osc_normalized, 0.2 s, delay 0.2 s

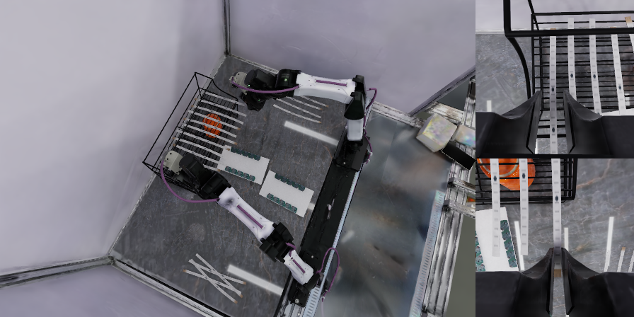R 478 -220 194, 58 0 -82, 0 -100 0, 8. L 596 154 187, 78 -2 -62, -2 -100 0, 27. Camera 305 291 1142, 12 -28 -95, -91 -42 1

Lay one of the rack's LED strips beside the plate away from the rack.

[-0.174, -0.006, 0.018, -0.001, -0.077, 0.010, 1.00, -0.004, -0.002, -0.005, -0.003, 0.000, 0.010, 0.34]
